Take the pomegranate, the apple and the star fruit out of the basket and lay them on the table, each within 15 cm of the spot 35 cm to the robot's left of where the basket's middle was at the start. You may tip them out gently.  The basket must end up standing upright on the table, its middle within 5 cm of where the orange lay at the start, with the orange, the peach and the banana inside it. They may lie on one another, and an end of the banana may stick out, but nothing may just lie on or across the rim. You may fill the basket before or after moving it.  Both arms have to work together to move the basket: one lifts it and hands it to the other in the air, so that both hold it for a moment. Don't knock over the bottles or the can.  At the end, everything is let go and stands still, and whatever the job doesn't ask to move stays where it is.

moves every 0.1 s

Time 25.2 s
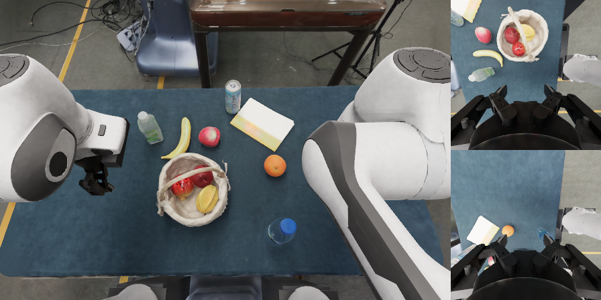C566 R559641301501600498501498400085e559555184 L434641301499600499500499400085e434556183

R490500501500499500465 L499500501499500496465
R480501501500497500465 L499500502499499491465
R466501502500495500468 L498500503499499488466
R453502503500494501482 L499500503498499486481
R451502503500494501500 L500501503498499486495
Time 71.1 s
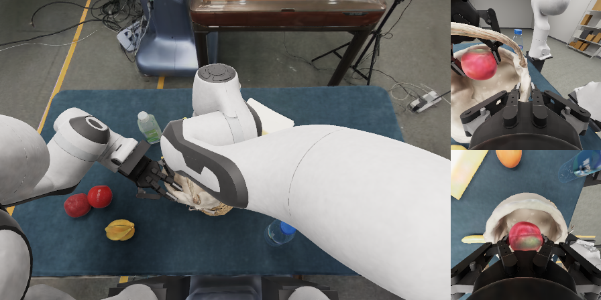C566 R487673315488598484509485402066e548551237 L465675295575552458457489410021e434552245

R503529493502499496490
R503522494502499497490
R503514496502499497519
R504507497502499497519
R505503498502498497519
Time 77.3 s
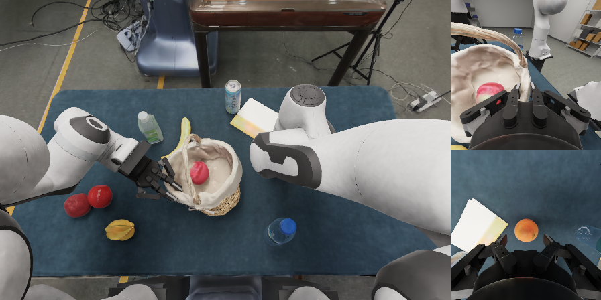C566 R542691329500600500505500400085e556552243 L465675296574552458457489411021e434552245

R499498497
R499499497
R499499497
R499499497
R499499497
R499499497
R499498498
R499498498
R499498498
R499498499
R499498499
R499498499
R500498499
R500498499
R500498499
R500498499
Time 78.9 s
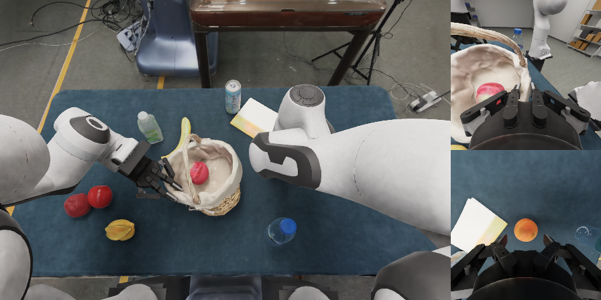C566 R541691329500600499505499400085e556552243 L465675296574552458457489411021e434552245

hold
hold
hold
hold
hold
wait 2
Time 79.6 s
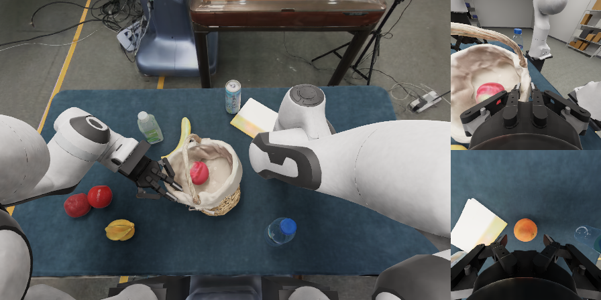C566 R541691329500600499505499400085e556552243 L465675296574552458457489411021e434552245

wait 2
R499510504
R499520508
R499532508
R499542508
R499550507
R500552507
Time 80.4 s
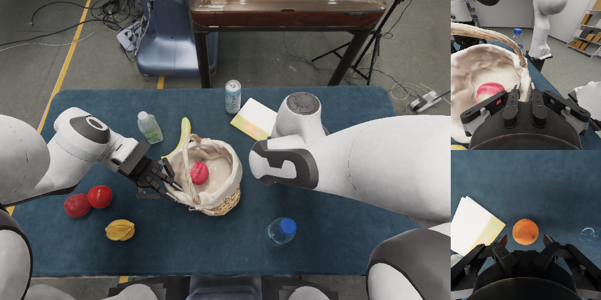C566 R541696329500600500505500400085e557553247 L465675296574552458457489411021e434552245

R501545508
R502537508
R502525510500500499460
R502516512501500499460
R501511512501500499460
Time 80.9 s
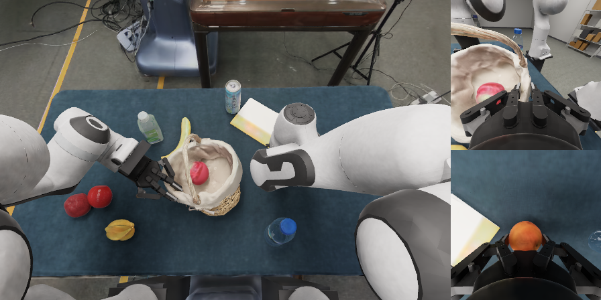C566 R541706328500600499505499400071e558556255 L465675296574552458457489411021e434552245

R501510511501500500460e502508514
R502510511501500500460
R502510511500500500460
R502511510500500500460
R502511510
R502511510
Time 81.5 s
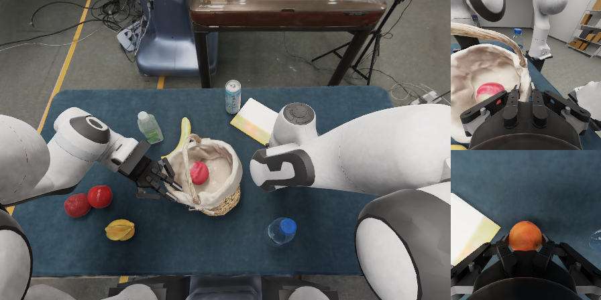C566 R541706328500600500505500400070e558557255 L465675296574552458457489411021e434552245

R502510510
R502510508
R500499502
R499488496
R495465495
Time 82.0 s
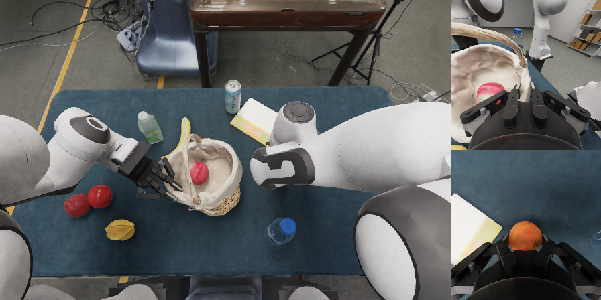C566 R541706329500600500505500400070e557556254 L465675296574552458457489411021e434552245

R491442494
R486420493
R490429492
R490425489
R483427485499497501490
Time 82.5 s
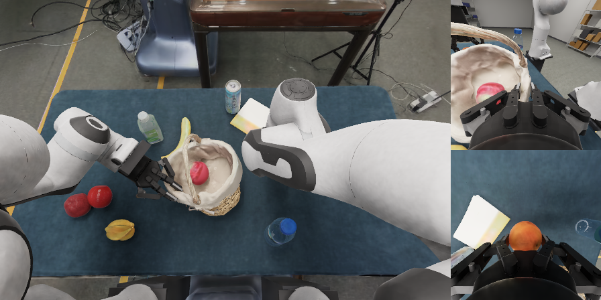C566 R536685330501600500503500400070e555551239 L465675296574552458457489411021e434552245

R473426482498497502490
R457427481496496504490
R446430480495496505490
R444443480495496505490
R448456481495497505490
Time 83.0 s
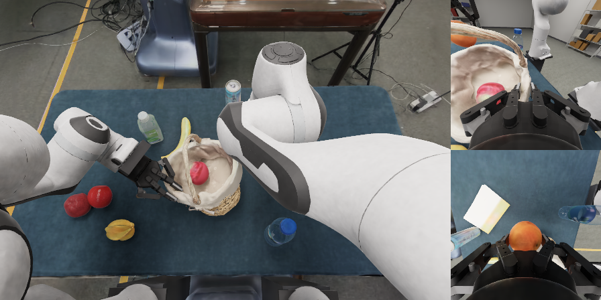C566 R521661326498600496506496400070e552548225 L465675296574552458457489411021e434552245

R452467482495498505490
R463478484495499505490
R463480484495499505490
R460479483494499505490
R454478482494499505490
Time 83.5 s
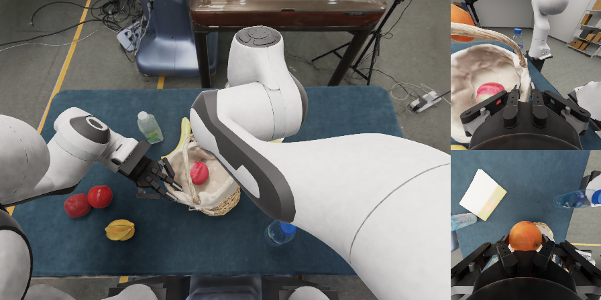C566 R508653322495599491508491401070e551548223 L465675296574552458457489411021e434552245

R461482485495500504490
R461497486495500504490
R461512485495500504490
R466517487495500504490
R469528488496500503490
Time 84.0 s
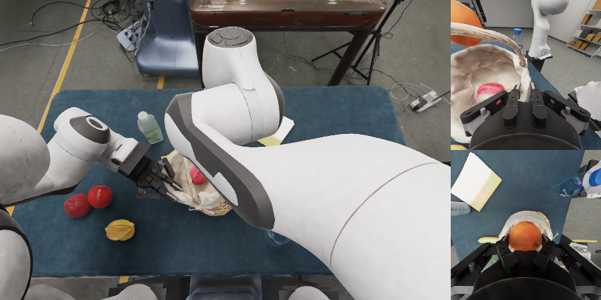C566 R497653318494599488509489401070e550549225 L465675296574552458457489411021e434552245

R472536490497500503490
R478531491497500503490
R483532490498500502490
R487532489
R489532489
